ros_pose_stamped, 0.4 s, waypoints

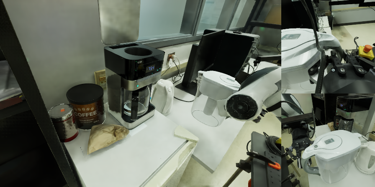R 306 -176 308, -20 -90 -38, -97 25 -8, 28. Camera 436 523 645, 46 -70 -55, -81 -59 8
pose: {position: {x: 0.3060, y: -0.1760, z: 0.3076}, orientation: {x: 0.493, y: -0.670, z: 0.365, w: 0.418}}
gripper: {position: 0.0277}

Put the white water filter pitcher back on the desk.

pose: {position: {x: 0.2999, y: -0.2151, z: 0.2400}, orientation: {x: 0.458, y: -0.696, z: 0.341, w: 0.435}}
gripper: {position: 0.0004}
